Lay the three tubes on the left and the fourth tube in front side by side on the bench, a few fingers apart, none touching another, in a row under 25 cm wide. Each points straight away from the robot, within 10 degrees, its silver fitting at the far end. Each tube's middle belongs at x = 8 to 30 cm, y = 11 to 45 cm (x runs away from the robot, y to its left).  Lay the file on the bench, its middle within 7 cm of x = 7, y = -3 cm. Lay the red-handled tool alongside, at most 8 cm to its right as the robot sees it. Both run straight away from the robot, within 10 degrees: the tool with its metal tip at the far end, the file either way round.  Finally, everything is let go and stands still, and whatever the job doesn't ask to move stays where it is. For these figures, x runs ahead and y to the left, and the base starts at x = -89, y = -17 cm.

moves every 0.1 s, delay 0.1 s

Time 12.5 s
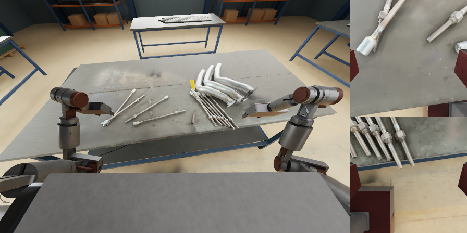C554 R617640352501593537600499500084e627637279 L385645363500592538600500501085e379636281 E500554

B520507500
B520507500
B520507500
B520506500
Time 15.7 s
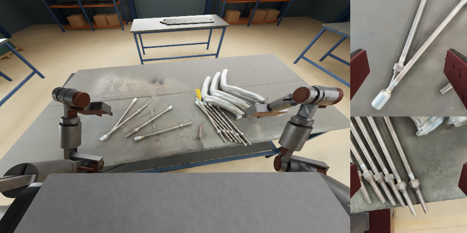C554 R615644355501593537600499500084e624640282 L382650366497593537600500508057e379640285 E500554

L505511505496467500491
L508513506495462498500
L509515507495458497500e550493518
L509515507496457497500e547489518
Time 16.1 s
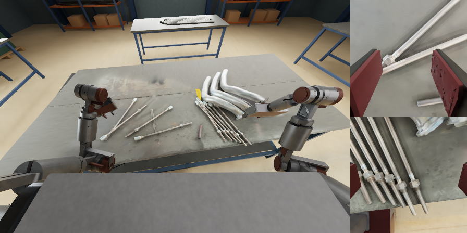C554 R615644355501593537600499500084e624640282 L384656369482595525582500558042e394639291 E500554

L510515507497457496500
L510515507497458495500
L510514507498458495500
L510514507499457495500e516483516
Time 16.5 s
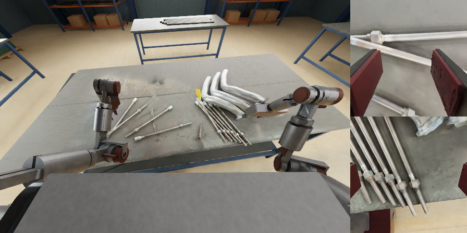C554 R615644355501593537600499500084e624640282 L387664371479598504518500598042e411632300 E500554

L510515508500457494500e509484515
L509515508501458494500
L509515508502458495500
L508513507503461496500
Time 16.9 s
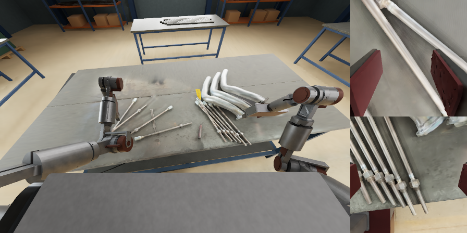C554 R615644355501593537600499500084e624640282 L391670374487599495459499591042e417626305 E500554

L508512506503465496500e501496503
L506509505502475497500e494501501
L502506503501485498500
L501502501501493499500
